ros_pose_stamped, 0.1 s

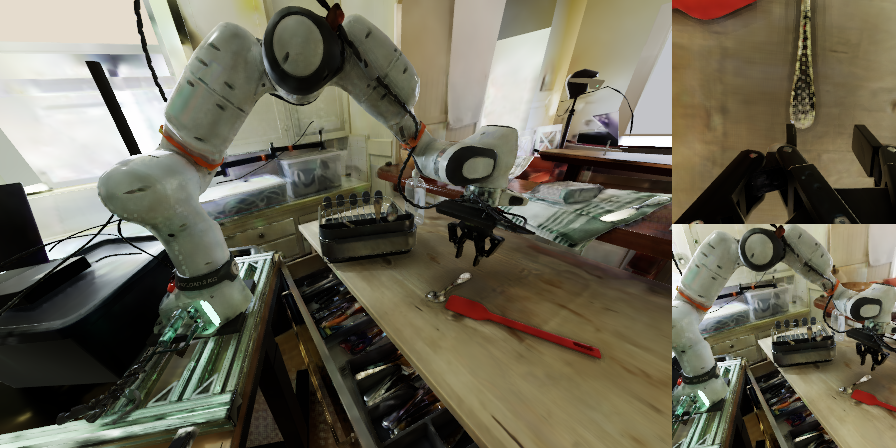R 680 27 54, -8 -3 -100, -43 90 1, 42. Camera 291 -451 451, 5 90 -43, 99 -11 -11
pose: {position: {x: 0.6797, y: 0.0266, z: 0.0542}, orientation: {x: 0.223, y: -0.974, z: 0.003, w: 0.043}}
gripper: {position: 0.0424}

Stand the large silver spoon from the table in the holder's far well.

pose: {position: {x: 0.6538, y: 0.0022, z: 0.0481}, orientation: {x: 0.218, y: -0.975, z: 0.005, w: 0.037}}
